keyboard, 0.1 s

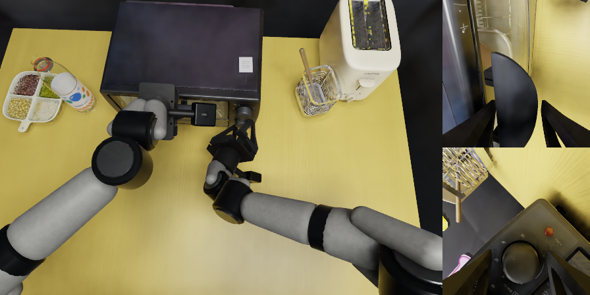R 44 623 234, 39 33 86, -71 70 5, 53. L -123 532 235, 3 92 39, -7 39 -92, 44. Camera 703, -1 96 28, 100 1 0

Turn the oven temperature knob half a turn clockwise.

R> x27
